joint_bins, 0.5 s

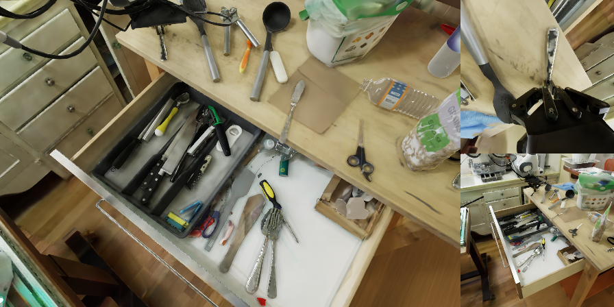R joints 2 44 12 -84 4 137 -44, 747 187 235, 15 22 -96, -79 62 2, 8. Camera 333 -448 850, 34 30 -89, 65 -76 0

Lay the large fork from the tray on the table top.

129 128 127 129 129 128 128 1
